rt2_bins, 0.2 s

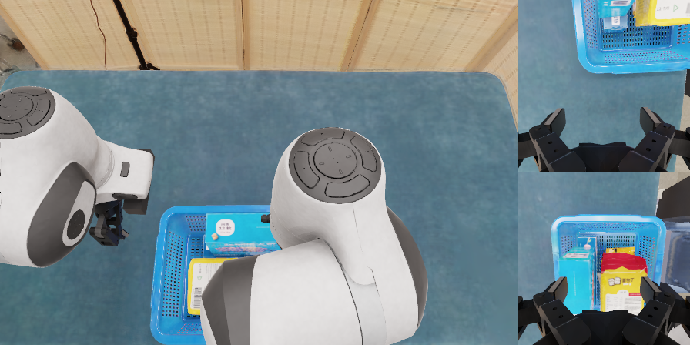R 348 -46 277, 0 0 -100, -99 -11 0, 83. L 395 252 222, 0 1 -100, -100 -7 0, 85. Camera 230 0 860, 38 4 -93, 10 -99 0

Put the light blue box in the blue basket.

0 123 118 133 128 127 127 0 128 128 128 128 128 128 1
